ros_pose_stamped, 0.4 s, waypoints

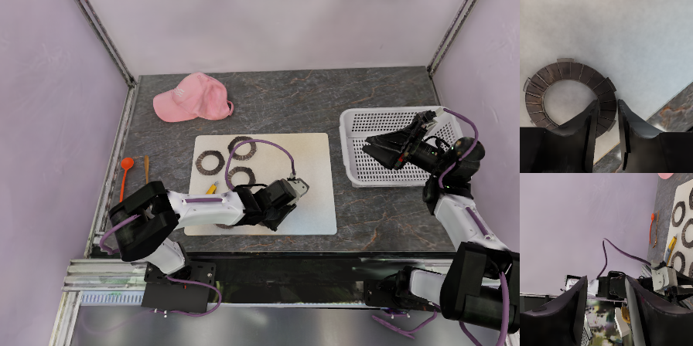R 297 -172 282, 49 87 4, 8 0 -100, 39. L 185 46 20, 36 -33 -87, -67 -74 0, 19. Camera -133 5 945, 44 10 -89, 11 -99 -6
right_pose: {position: {x: 0.2972, y: -0.1719, z: 0.2818}, orientation: {x: -0.676, y: 0.152, z: -0.207, w: 0.690}}
right_gripper: {position: 0.0392}
left_pose: {position: {x: 0.1845, y: 0.0461, z: 0.0200}, orientation: {x: 0.902, y: -0.349, z: 0.236, w: 0.091}}
left_gripper: {position: 0.0192}

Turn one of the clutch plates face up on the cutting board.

right_pose: {position: {x: 0.3032, y: -0.1497, z: 0.2725}, orientation: {x: -0.674, y: 0.154, z: -0.210, w: 0.691}}
right_gripper: {position: 0.0478}
left_pose: {position: {x: 0.1849, y: 0.0457, z: 0.0354}, orientation: {x: 0.904, y: -0.348, z: 0.233, w: 0.087}}
left_gripper: {position: 0.0000}
